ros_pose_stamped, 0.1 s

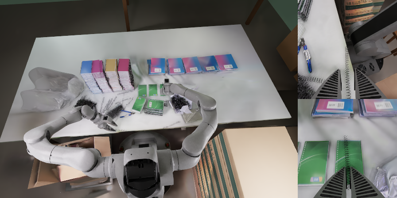R 662 -227 28, 46 -2 -89, -7 -100 -1, 8. L 352 218 42, -10 -45 -89, -97 22 0, 35. Camera -99 -31 1310, 48 -3 -88, -9 -100 -1
right_pose: {position: {x: 0.6618, y: -0.2271, z: 0.0284}, orientation: {x: 0.971, y: -0.036, z: 0.236, w: 0.001}}
right_gripper: {position: 0.0083}
left_pose: {position: {x: 0.3516, y: 0.2182, z: 0.0415}, orientation: {x: 0.605, y: -0.760, z: 0.150, w: 0.185}}
left_gripper: {position: 0.0350}

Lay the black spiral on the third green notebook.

right_pose: {position: {x: 0.6644, y: -0.2295, z: 0.0286}, orientation: {x: 0.970, y: -0.035, z: 0.240, w: 0.005}}
right_gripper: {position: 0.0016}
left_pose: {position: {x: 0.3511, y: 0.2183, z: 0.0416}, orientation: {x: 0.605, y: -0.759, z: 0.151, w: 0.185}}
left_gripper: {position: 0.0368}
